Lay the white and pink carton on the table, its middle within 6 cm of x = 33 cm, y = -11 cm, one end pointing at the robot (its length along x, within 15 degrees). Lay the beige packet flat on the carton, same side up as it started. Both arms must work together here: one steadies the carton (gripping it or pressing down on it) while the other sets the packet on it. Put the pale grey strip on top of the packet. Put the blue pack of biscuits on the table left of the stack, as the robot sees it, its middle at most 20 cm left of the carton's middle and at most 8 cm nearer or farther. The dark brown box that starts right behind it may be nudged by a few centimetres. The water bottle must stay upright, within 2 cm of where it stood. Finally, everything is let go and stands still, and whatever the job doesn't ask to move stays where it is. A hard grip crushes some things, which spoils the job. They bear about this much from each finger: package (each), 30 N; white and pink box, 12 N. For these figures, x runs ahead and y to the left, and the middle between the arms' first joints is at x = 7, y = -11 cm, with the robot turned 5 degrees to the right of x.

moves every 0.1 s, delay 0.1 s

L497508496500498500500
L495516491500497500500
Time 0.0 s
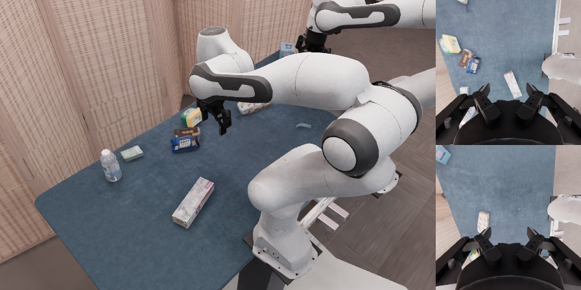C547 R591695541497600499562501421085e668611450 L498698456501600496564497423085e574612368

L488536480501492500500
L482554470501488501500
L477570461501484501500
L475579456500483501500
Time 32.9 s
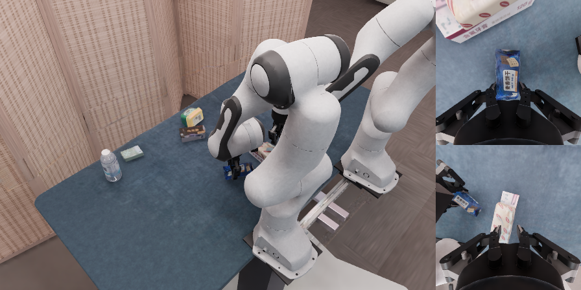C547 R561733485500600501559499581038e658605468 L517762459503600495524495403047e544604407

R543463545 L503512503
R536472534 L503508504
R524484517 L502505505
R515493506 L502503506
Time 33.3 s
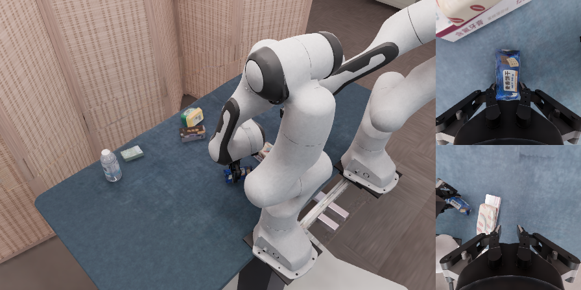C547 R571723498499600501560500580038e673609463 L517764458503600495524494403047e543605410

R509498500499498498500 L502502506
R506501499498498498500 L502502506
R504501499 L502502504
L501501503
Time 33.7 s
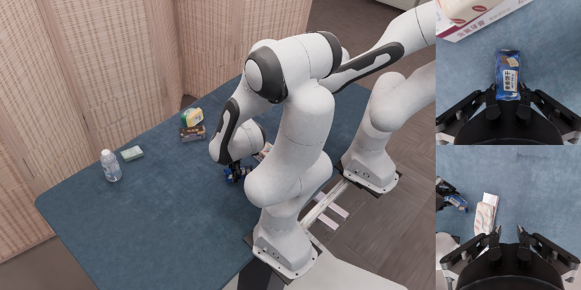C547 R573723498500600501558500581038e676611462 L518765459502600496524495403047e542605411

hold
hold
hold
hold
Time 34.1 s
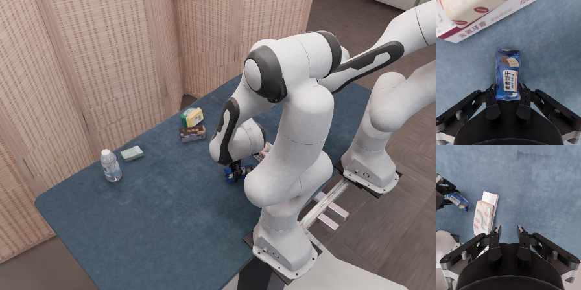C547 R574723499500600500558500582038e676611462 L518765459502600496525496403047e542605412

hold
hold
hold
hold
hold
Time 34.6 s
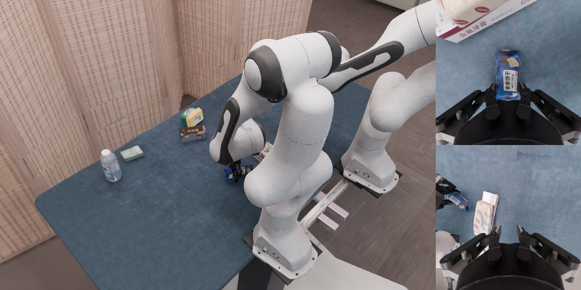C547 R574723499500600500558500582038e676611462 L518765459502600496525496403047e542605412

L500500499500501500528
L500500499500501500528
L500500499499501500524
L500500499500501500516
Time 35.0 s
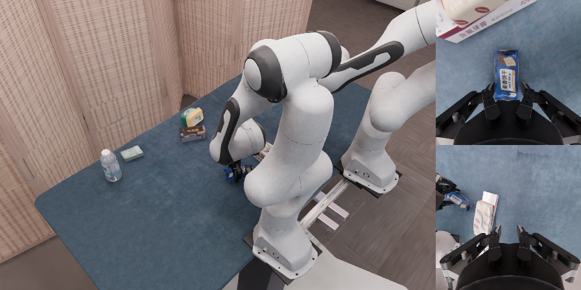C547 R574723499500600500558500582038e676611462 L518765459502600496525496403068e542605412

L499500499500500500507
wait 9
L499496500
L499493500
L499482500
L499471501
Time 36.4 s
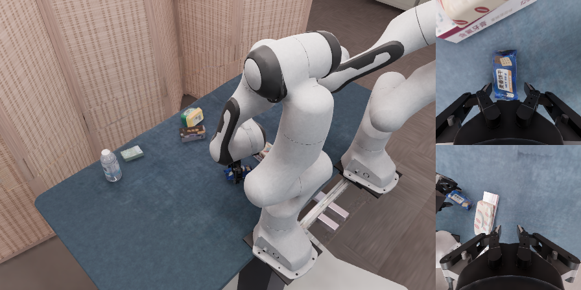C547 R573723498500600500558500582038e676611462 L518764460502600496525496403075e543605410

L496457500
L494445500
L486434499502501501500
L480427497504501502500
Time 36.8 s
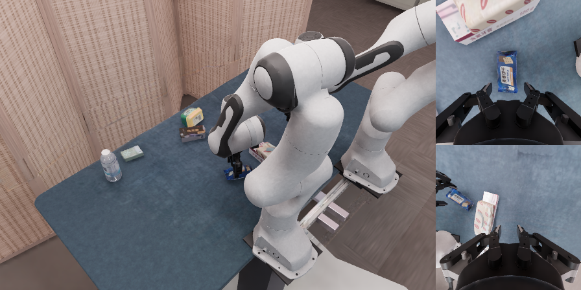C547 R573723498500600500558500582038e676611462 L516754461503600496525495403075e549604398

L480436494504501503500
L482447492503501503500
L490467491
L495482491
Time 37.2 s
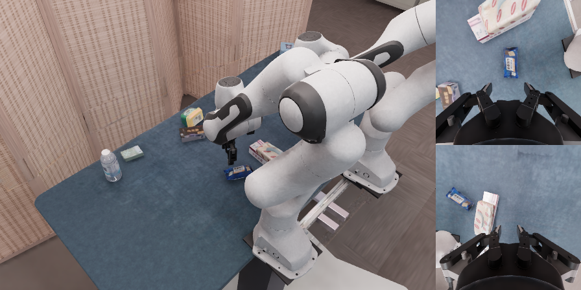C547 R573723498500600500558500582038e676611462 L510738462501600501526501403075e557605381

L499492492
L500497492
L500498492
L500498492
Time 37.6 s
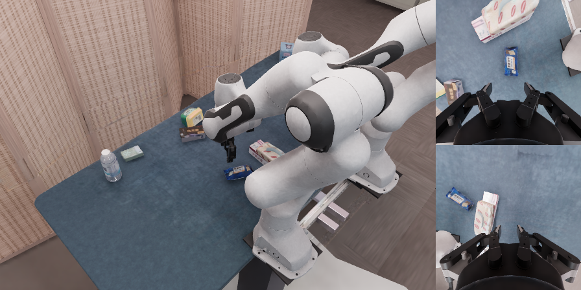C547 R573723498500600500558500582038e676611462 L510736462501600501525501403075e560606378

L499497493
L499497495
L499497497
L500498499
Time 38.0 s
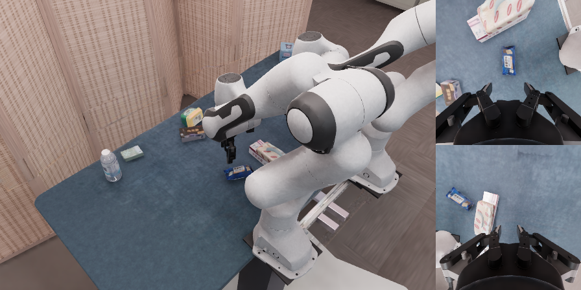C547 R573723498500600500558500582038e676611462 L510736460500600499524499403075e560606377

hold
hold
hold
hold
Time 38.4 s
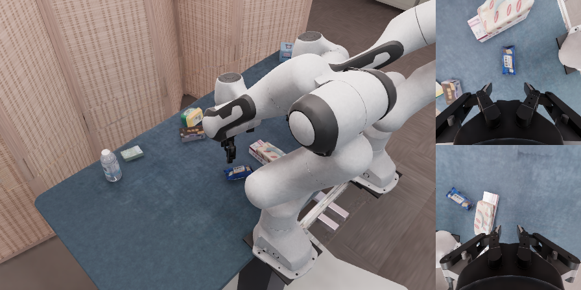C547 R573723498500600500558500582038e676611462 L510735460500600499524499403075e561606376

hold
hold
hold
hold
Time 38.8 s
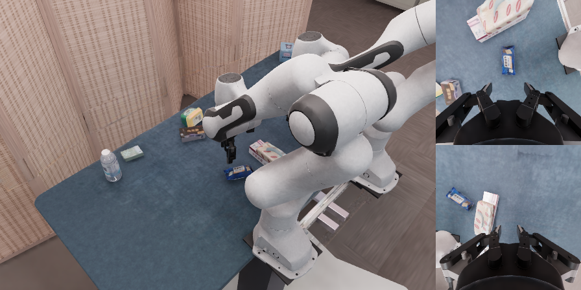C547 R573723498500600500558500581038e676611462 L510735460500600499524499403075e561606376

hold
hold
hold
hold
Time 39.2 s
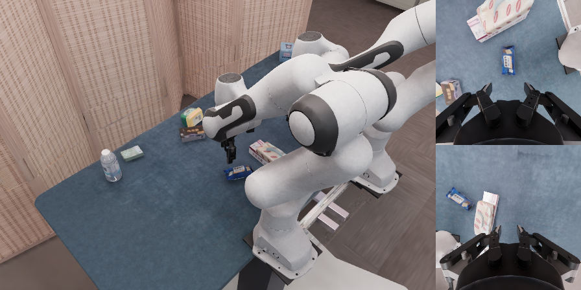C547 R573723498500600500558500581038e676611462 L510735460500600499524499403075e561606376

hold
hold
hold
hold
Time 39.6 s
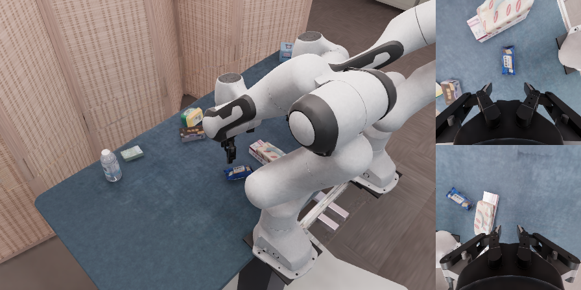C547 R573723498500600500558500581038e676611462 L510735460500600499524499403075e561606376

done
